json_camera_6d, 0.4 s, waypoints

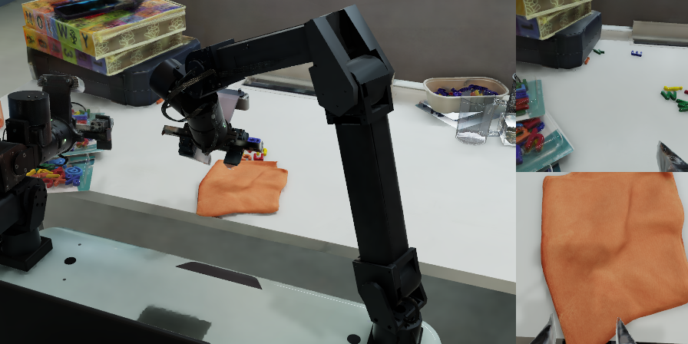R -67 -19 1144, 12 46 88, 95 19 -23, 37. L -312 -93 1200, 26 -33 91, 96 11 -24, 88. Camera 673, 1 -86 -52
{"right": {"position": [-0.067, -0.019, 1.144], "rotation": [0.274, -0.869, 0.412, 0.954, 0.192, -0.229], "gripper": 0.037}, "left": {"position": [-0.312, -0.093, 1.200], "rotation": [0.024, -0.937, -0.347, 0.964, 0.114, -0.239], "gripper": 0.088}}

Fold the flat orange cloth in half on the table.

{"right": {"position": [-0.097, -0.009, 1.241], "rotation": [0.281, -0.846, 0.452, 0.953, 0.192, -0.233], "gripper": 0.036}, "left": {"position": [-0.312, -0.093, 1.200], "rotation": [0.024, -0.937, -0.347, 0.964, 0.114, -0.239], "gripper": 0.088}}
